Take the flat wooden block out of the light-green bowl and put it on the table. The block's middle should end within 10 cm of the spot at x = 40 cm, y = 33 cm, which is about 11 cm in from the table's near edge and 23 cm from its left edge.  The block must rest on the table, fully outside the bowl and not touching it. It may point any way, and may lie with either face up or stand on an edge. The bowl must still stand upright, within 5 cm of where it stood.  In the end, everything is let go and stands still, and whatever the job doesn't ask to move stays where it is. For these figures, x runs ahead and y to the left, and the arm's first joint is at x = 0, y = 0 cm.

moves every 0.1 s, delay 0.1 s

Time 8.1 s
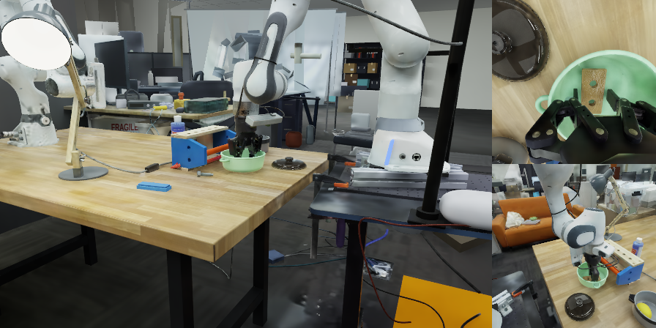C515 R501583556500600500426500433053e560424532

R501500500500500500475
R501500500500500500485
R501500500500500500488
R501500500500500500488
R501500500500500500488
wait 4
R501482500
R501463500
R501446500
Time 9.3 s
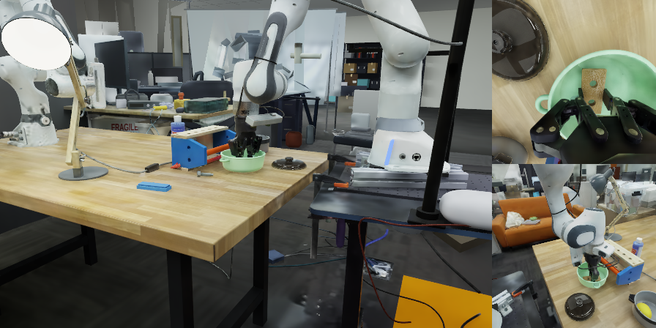C515 R500582557499600500426500432040e562422531

R504432499
R508444498
R511461497
R513479497
R513491497
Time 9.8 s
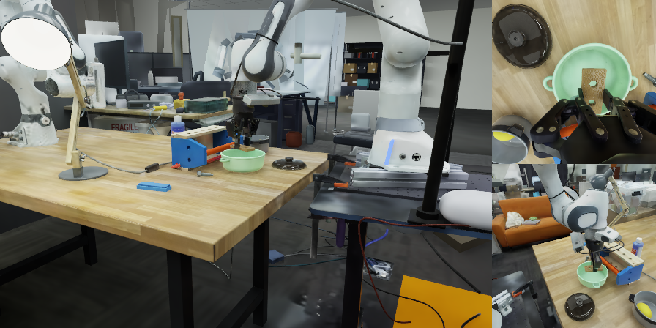C515 R498566557498600499426498433040e571415528

R511496498500500497490
R509496499
R506494499
R504494500
R502495500
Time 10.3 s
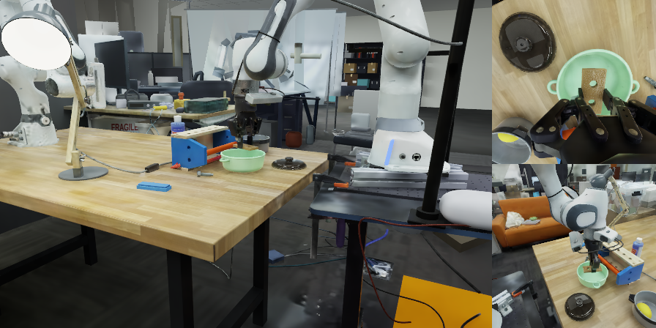C515 R501566556500600499426499433040e572414527

R501497500
hold
hold
hold
hold
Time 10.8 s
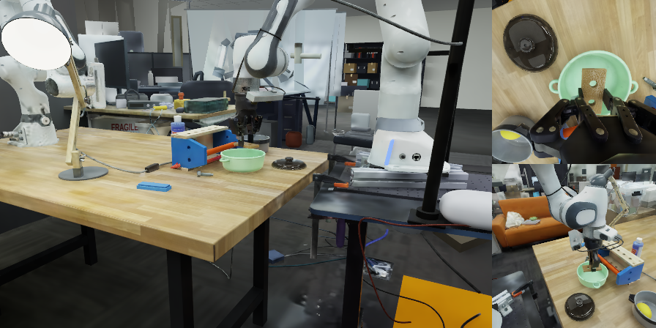C515 R501564556500600499426500432040e573414527

hold
R497501485
R494501471
R493501460
R492500453
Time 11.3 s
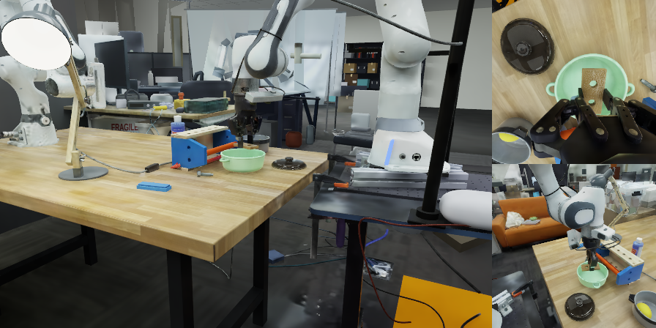C515 R500565551501600499426500433040e573414525

R492499451
R492498454
R492498455
R492498455
R492499456
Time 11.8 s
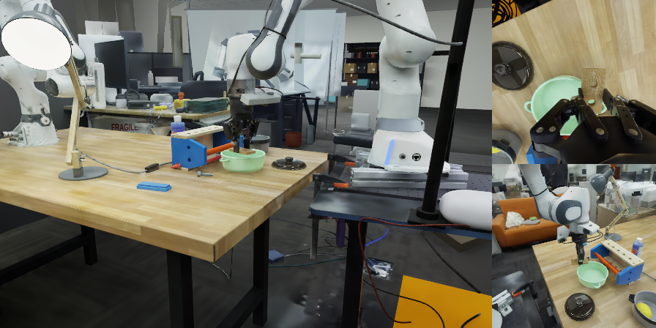C515 R497565533502600500426501433040e573413520

R492499455
R492499454
R491499455
R490499454
R488499453
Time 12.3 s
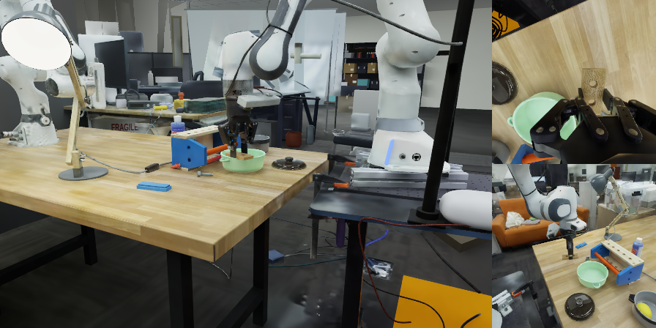C515 R496565516502600500426501433040e572413514

R487499455
R486501454
R486504453
R486507455
R486512454
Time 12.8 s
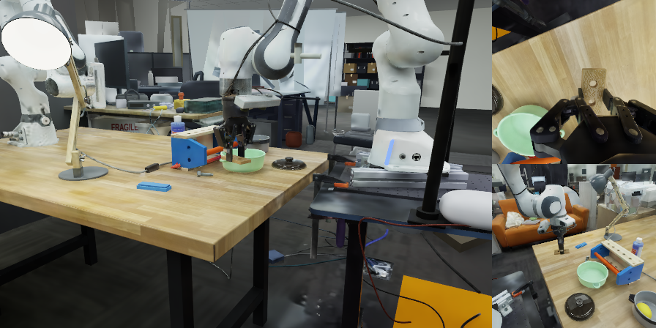C515 R494564498499600500426500433040e572414509

R485517453
R485519455
R485526457
R486530461
R486532466
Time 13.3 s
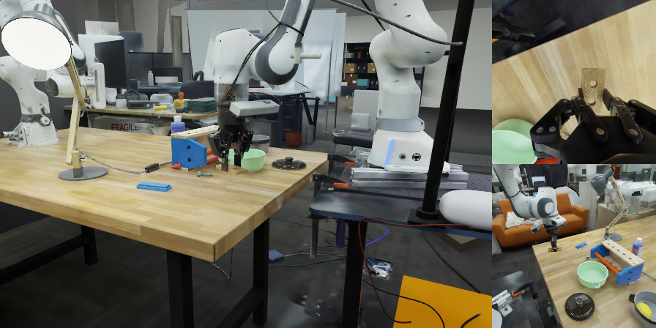C515 R492567484500600500426500433040e568417504

R487533475
R487532482
R487529488
R488526490
R488523491
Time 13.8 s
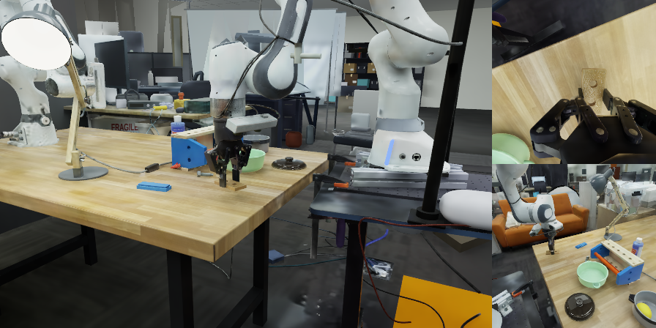C515 R491576478502600501426502433040e561422500

R489518492
R490516493
R490516494
R491517494
R491518495
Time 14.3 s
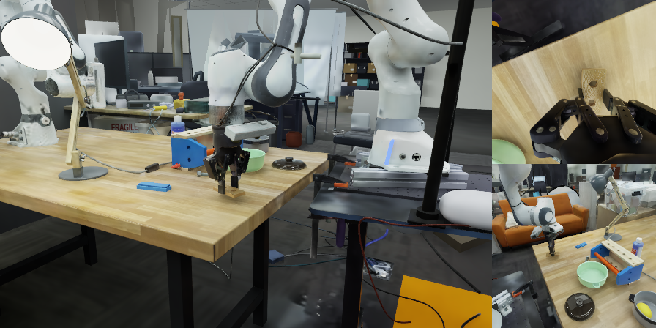C515 R490580477502600500426502433040e558425499

R491516495
R491513495
R491511495
R491509495
R493508496
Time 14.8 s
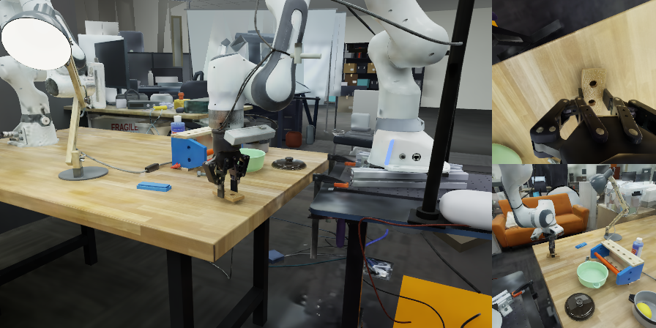C515 R489582476501600500426501433040e557427499

R496506497
R498503498
hold
hold
hold
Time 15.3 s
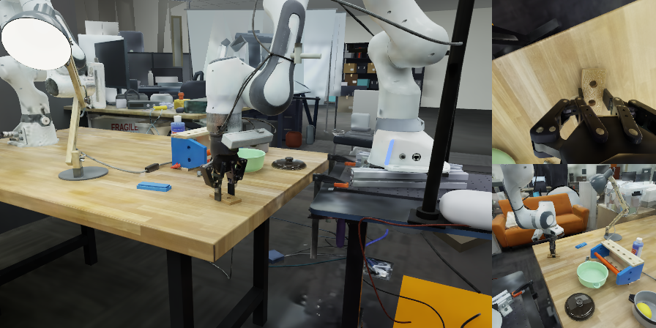C515 R488584476500600500426500433040e555428498

hold
R501500500500500500520
R501500500500500500520
R501500500500500500520
R501500500500500500511
hold
